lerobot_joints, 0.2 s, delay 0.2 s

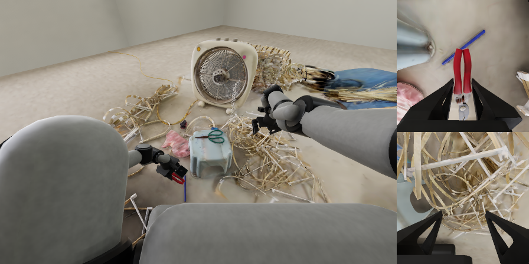R joints -49 -5 28 -29 -48 68 -38, 592 -285 187, 8 0 -100, 3 -100 0, 89. L joints -21 51 -50 -93 -34 -8 -61, 404 189 63, -12 -19 -98, -84 55 0, 37. Torso joints 10. Base. Camera 65 60 733, 70 0 -72, 0 -100 0
{"right_j1.pos": -49.4, "right_j2.pos": -5.2, "right_j3.pos": 27.7, "right_j4.pos": -28.9, "right_j5.pos": -48.2, "right_j6.pos": 68.1, "right_j7.pos": -38.3, "right_grip.pos": 99, "left_j1.pos": -21.5, "left_j2.pos": 51.0, "left_j3.pos": -49.9, "left_j4.pos": -92.8, "left_j5.pos": -34.4, "left_j6.pos": -8.4, "left_j7.pos": -60.9, "left_grip.pos": 41, "t1.pos": 10.5, "forward.pos": 0.0, "left.pos": 0.0, "turn_left.pos": 0.0}

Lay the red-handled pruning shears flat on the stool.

{"right_j1.pos": -49.4, "right_j2.pos": -5.2, "right_j3.pos": 27.7, "right_j4.pos": -28.9, "right_j5.pos": -48.2, "right_j6.pos": 68.1, "right_j7.pos": -38.3, "right_grip.pos": 99, "left_j1.pos": -21.4, "left_j2.pos": 51.2, "left_j3.pos": -50.1, "left_j4.pos": -93.5, "left_j5.pos": -34.0, "left_j6.pos": -8.3, "left_j7.pos": -61.1, "left_grip.pos": 0, "t1.pos": 10.5, "forward.pos": 0.0, "left.pos": 0.0, "turn_left.pos": 0.0}
